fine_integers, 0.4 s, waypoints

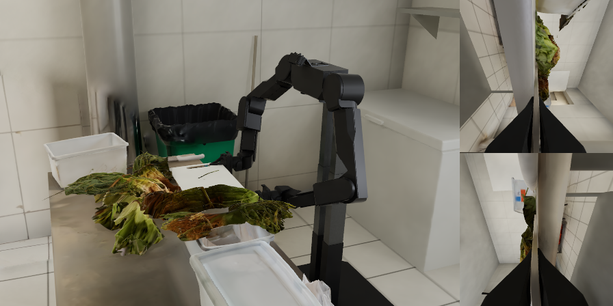R 349 -318 5, 100 -1 0, 0 -1 -100, 7. L 344 99 4, 100 -2 0, 0 0 100, 7. Camera 987 1685 833, -32 -88 -34, -94 34 0
34908,-31772,455,-12071,12147,-12220,693,34407,9942,352,12163,11937,11965,687

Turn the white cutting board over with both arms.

34816,-31459,-340,-12072,12178,-12234,5179,34411,9995,-507,12136,11991,11975,5232
